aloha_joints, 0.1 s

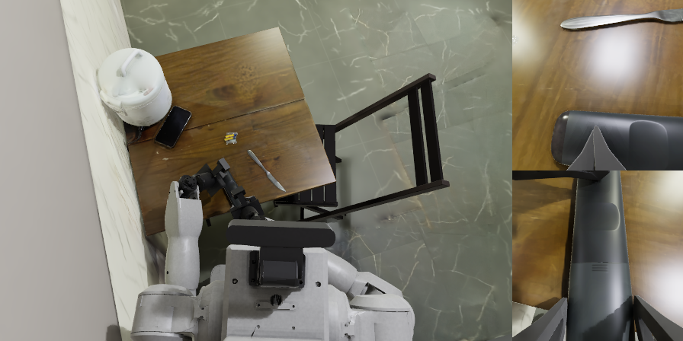R joints -3 -24 59 112 -48 -43 -45, 364 97 26, 55 34 -76, 51 -86 -2, 53. L joints -13 5 4 -108 -38 27 68, 467 163 33, 43 -54 -72, -80 -59 -4, 0. Camera 52 37 1393, 31 1 -95, 3 -100 0
[-0.228, 0.089, 0.077, -1.892, -0.661, 0.466, 1.186, 0.00, -0.059, -0.419, 1.030, 1.963, -0.835, -0.750, -0.779, 0.59]

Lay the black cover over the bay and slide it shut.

[-0.245, 0.101, 0.072, -1.866, -0.685, 0.483, 1.186, 0.00, -0.061, -0.418, 1.027, 1.953, -0.838, -0.743, -0.771, 0.49]
